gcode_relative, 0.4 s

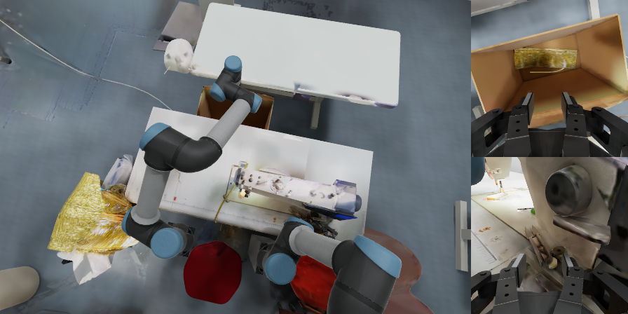R 186 -391 31, 65 67 -37, 72 -70 0, 43. L 778 123 37, 0 0 -100, 23 97 0, 34. Camera 145 -20 1250, 24 5 -97, 21 -98 0

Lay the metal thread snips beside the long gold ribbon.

T1 G91 G1 X2.4 Y0.9 Z-1.5 A0.0 B-0.3 C0.0 S42.7
T2 G91 G1 X0.0 Y0.0 Z0.0 A0.0 B0.0 C0.0 S34.0
